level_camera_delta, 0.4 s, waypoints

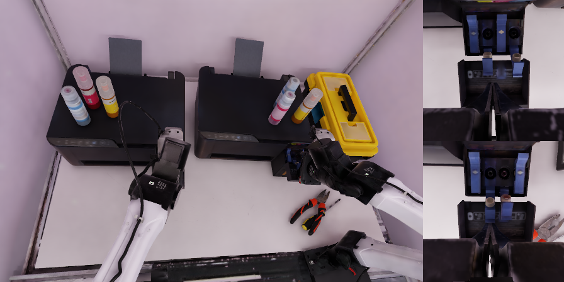R 385 684 303, -1 79 61, 100 -1 2, 0. L -23 666 259, -2 79 61, 100 -2 5, 0. Camera 821, 13 86 50, 99 -15 0

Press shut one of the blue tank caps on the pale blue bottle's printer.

R500500495500499501500 L495508498499499502500
